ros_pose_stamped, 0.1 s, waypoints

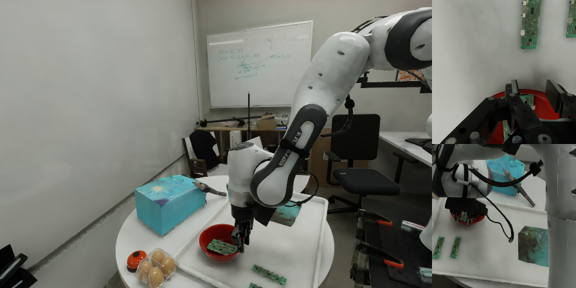R 539 215 79, 0 0 -100, 3 100 0, 38. Camera 302 740 590, 50 -82 -27, -86 -51 -5
pose: {position: {x: 0.5385, y: 0.2147, z: 0.0795}, orientation: {x: -0.014, y: -1.000, z: 0.001, w: 0.001}}
gripper: {position: 0.0384}

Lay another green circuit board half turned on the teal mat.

pose: {position: {x: 0.4787, y: 0.2167, z: 0.0775}, orientation: {x: -0.024, y: -1.000, z: 0.000, w: 0.001}}
gripper: {position: 0.0390}
